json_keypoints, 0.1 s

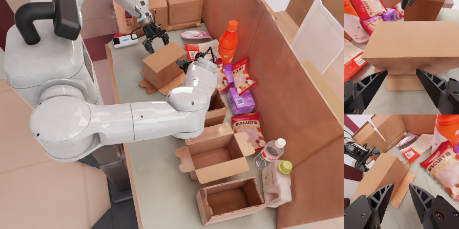R 440 206 156, 6 73 -68, 78 -45 -43, 38. L 370 407 92, 29 -60 -74, -90 -44 0, 82. Camera 159 -496 993, 15 49 -86, 96 -28 0
{"right": {"points": [433.5, 117.8, 236.8, 417.4, 219.1, 168.0, 462.9, 192.8, 143.2]}, "left": {"points": [334.5, 479.2, 181.1, 323.7, 384.4, 92.2, 415.8, 429.4, 92.1]}}

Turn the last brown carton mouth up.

{"right": {"points": [430.1, 119.5, 231.8, 416.5, 222.0, 164.2, 460.8, 193.6, 137.8]}, "left": {"points": [332.2, 482.6, 185.3, 321.5, 387.7, 96.3, 413.8, 432.1, 96.9]}}
